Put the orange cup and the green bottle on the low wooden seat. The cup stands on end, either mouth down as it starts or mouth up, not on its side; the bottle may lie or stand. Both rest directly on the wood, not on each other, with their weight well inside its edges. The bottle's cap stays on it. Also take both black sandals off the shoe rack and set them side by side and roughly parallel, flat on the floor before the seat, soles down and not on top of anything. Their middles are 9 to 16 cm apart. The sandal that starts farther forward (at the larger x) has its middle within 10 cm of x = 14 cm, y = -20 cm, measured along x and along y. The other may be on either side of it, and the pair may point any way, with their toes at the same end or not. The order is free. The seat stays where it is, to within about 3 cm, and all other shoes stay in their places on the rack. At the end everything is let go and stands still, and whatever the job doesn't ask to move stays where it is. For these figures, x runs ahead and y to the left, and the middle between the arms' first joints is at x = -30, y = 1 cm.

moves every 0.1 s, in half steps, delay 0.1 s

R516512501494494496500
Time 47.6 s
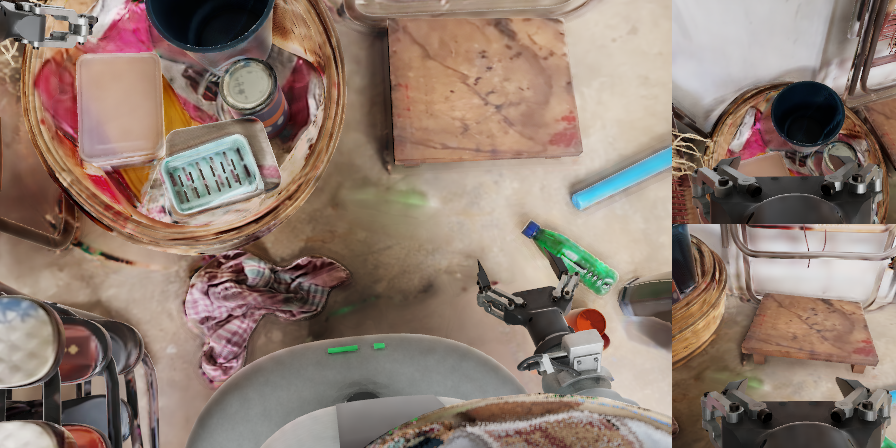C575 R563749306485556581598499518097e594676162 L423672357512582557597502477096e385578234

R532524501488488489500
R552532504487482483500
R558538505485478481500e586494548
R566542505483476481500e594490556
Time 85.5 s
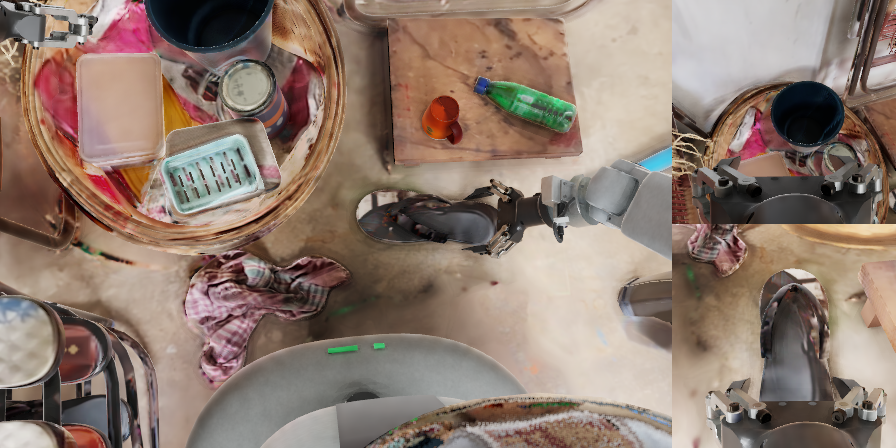C575 R556800329436577506508499600091e621665279 L423672357512582557597502477096e385578234

R482394499
R460388492500500504505
R449392484500498506505
R433408475500496510500
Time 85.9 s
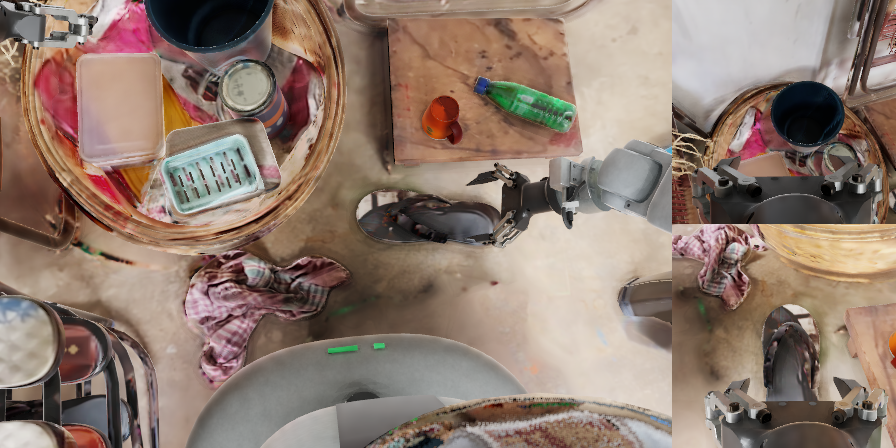C575 R551780328436576505508500600095e630653277 L423672357512582557597502477096e385578234

R423418471501494512500
R427436471501496512500
R435446475502496510500
R443456475500496508500
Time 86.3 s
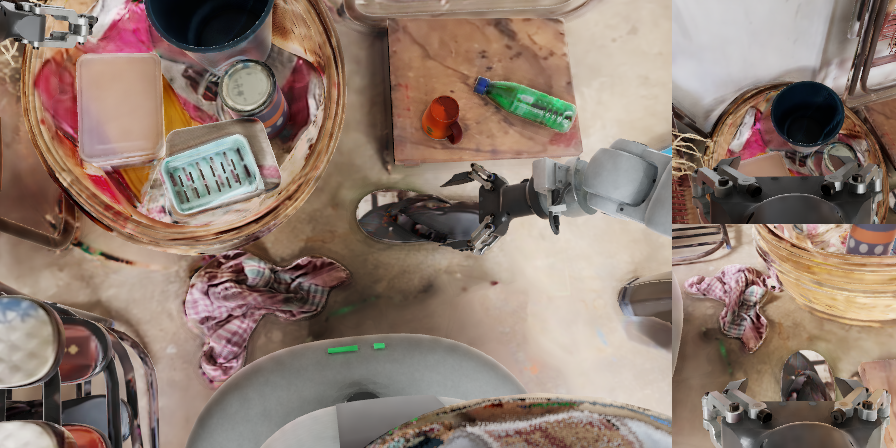C575 R537768322430572503505500600096e634648275 L423672357512582557597502477096e385578234

R441456477500496510500
R439458477502496510500
R441462475502496508500
R439462473502496508500
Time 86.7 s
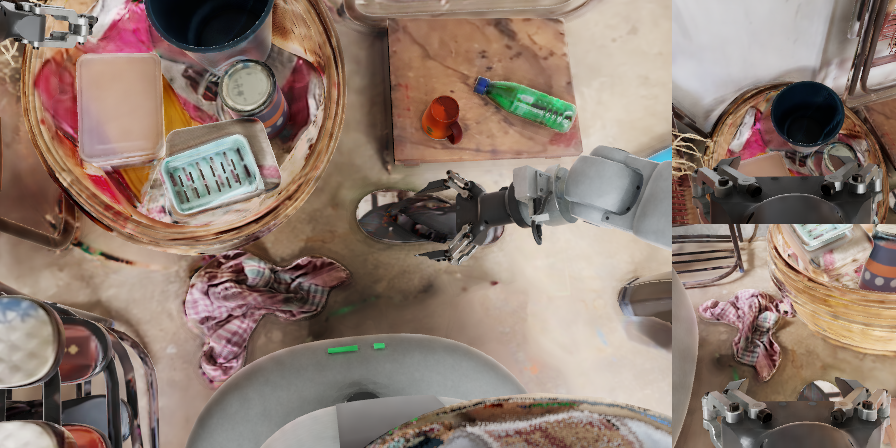C575 R526761316426568501502501600096e634647275 L423672357512582557597502477096e385578234

R437464473502496510500
R435464471500494510500
R435468469500494508500
R433468469500496508500
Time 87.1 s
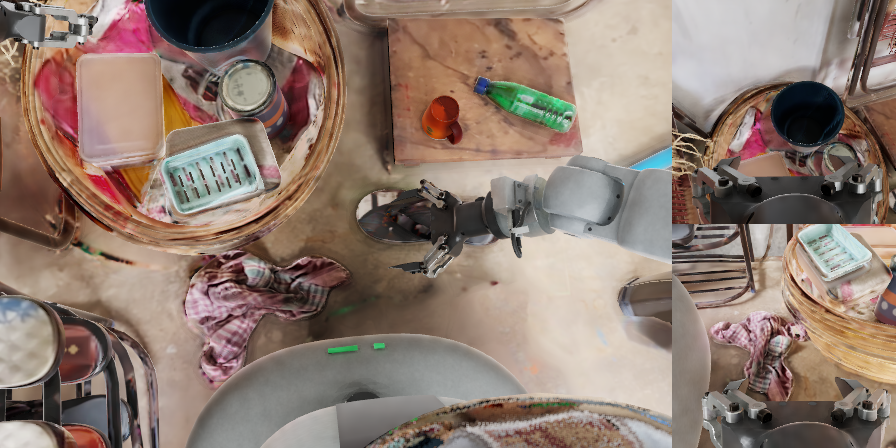C575 R515755311423564499499500600096e633648276 L423672357512582557597502477096e385578234

R433470465500496510500
R436472463500496510500
R436474463500494508500
R434476463500494508500
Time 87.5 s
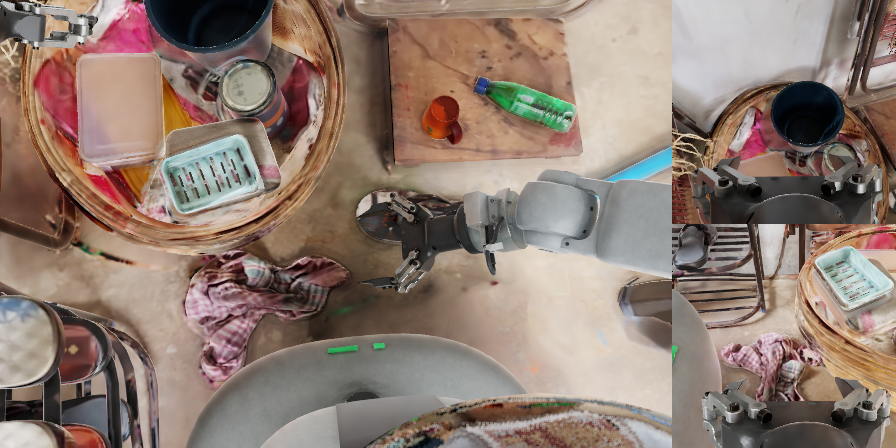C575 R504750304420560497497501600096e631650278 L423672357512582557597502477096e385578234

R434476463500496508500
R436480459500496508500
R434478459500494508500
R436480459500494508500
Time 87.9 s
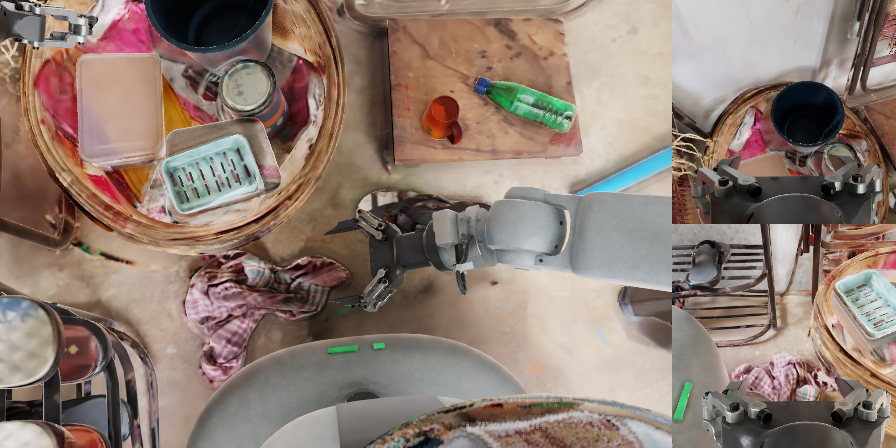C575 R492747296418556495494501600096e627654281 L423672357512582557597502477096e385578234

R436480459500496506500
R438484457500496506500
R436482455500496508500
R438486455500496506500
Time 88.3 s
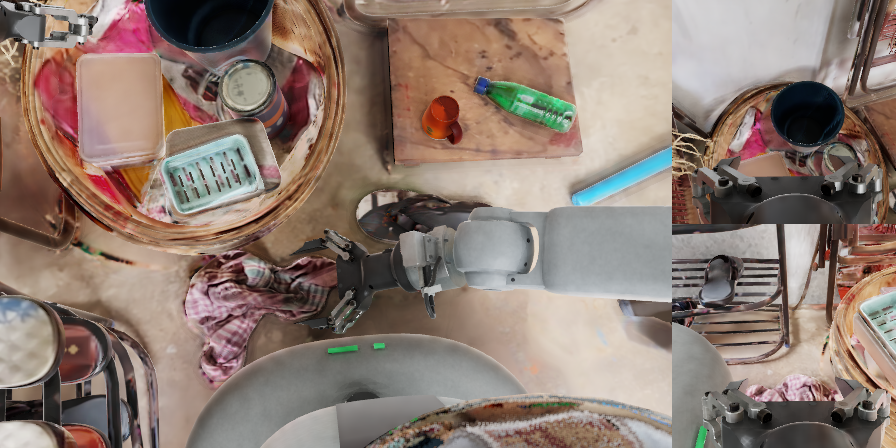C575 R480745288416553493492500600096e621658284 L423672357512582557597502477096e385578234

R438486453500494506500
R436484455500494506500
R438486455500496504500
R438484453500496504500
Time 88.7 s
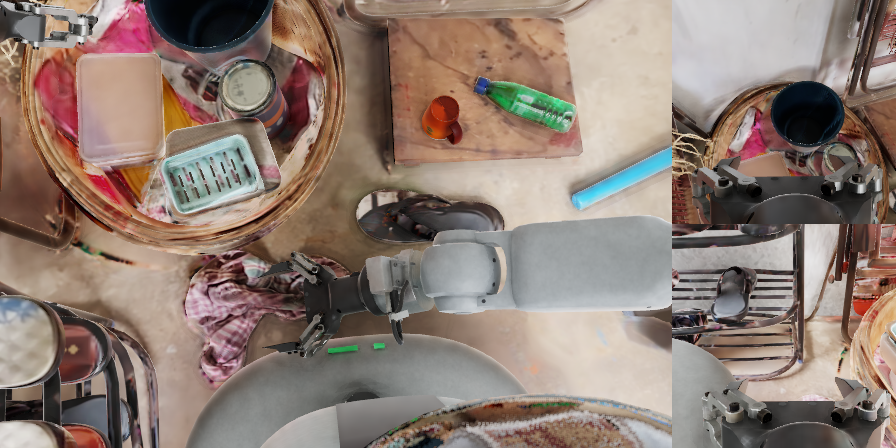C575 R469743279415551491489500599096e615664286 L423672357512582557597502477096e385578234

R438486449500496506500
R438486451500496506500
R440488451
R440488451500496504500
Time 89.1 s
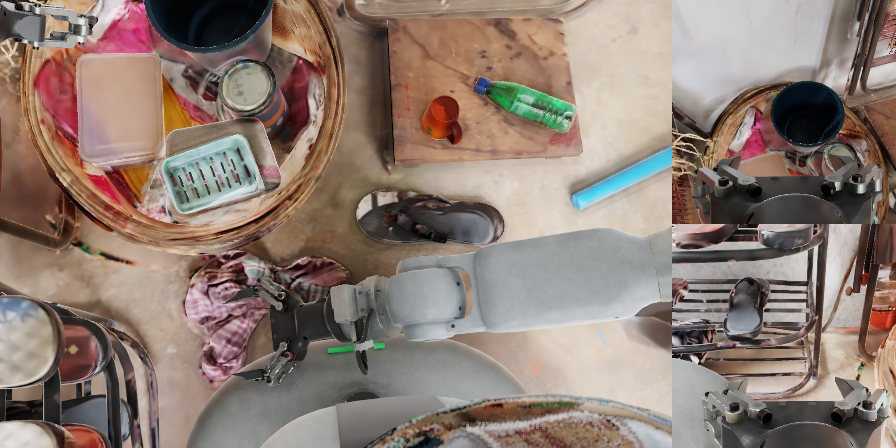C575 R458742270414549489487500599096e606670288 L423672357512582557597502477096e385578234

R440488449500494504500
R442490451
R442490451500498504500e452536496
R446490454
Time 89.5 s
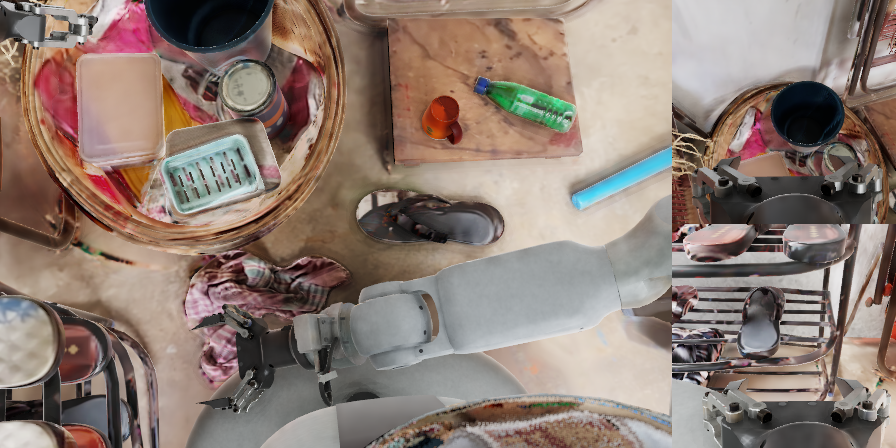C575 R447741260413548487485500599096e598676289 L423672357512582557597502477096e385578234

R454492462500496502500
R461492472
R477492485
R481494487
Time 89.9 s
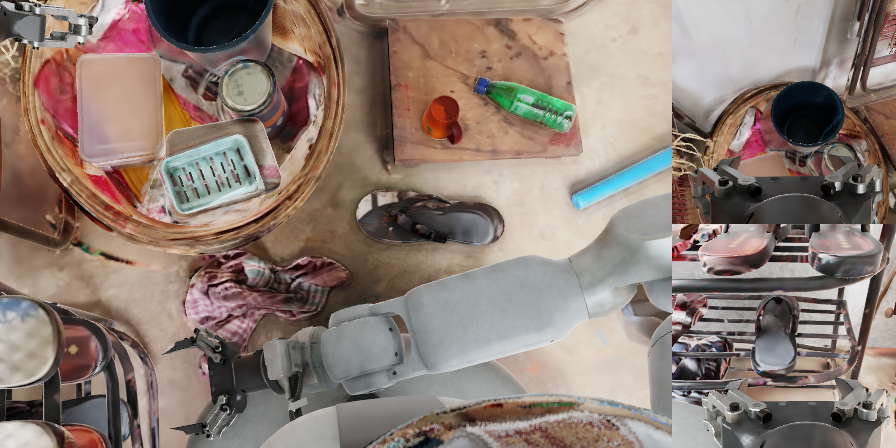C575 R441740254413547485483500599096e591680288 L423672357512582557597502477096e385578234

R480496489
R479494485
R482494489
R484496491
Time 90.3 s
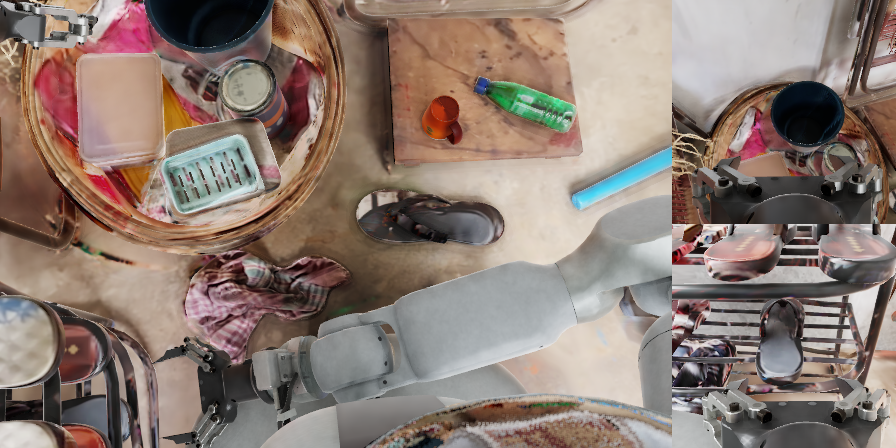C575 R438740251413548485483500599096e588682287 L423672357512582557597502477096e385578234

R484496491e492514490
R484496491500498502500e493516488
R486494491
R490496500
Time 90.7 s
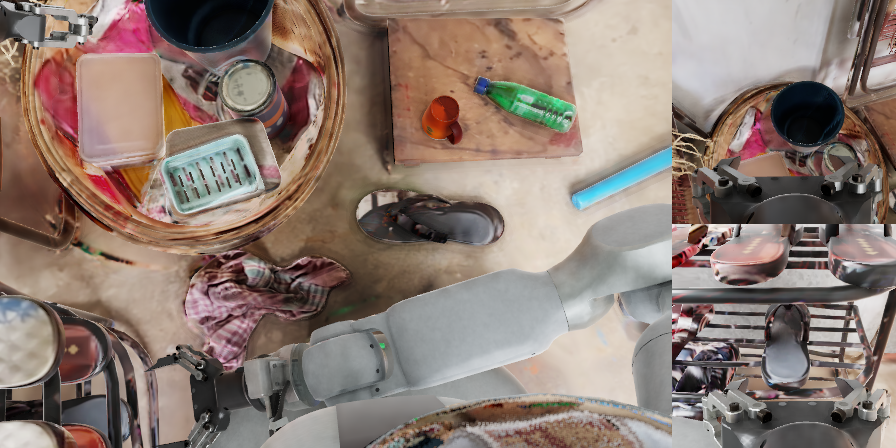C575 R436740249413547484482500598096e586684286 L423672357512582557597502477096e385578234

R494496502
R496496504
R496496504
R496496504
R496496504
hold
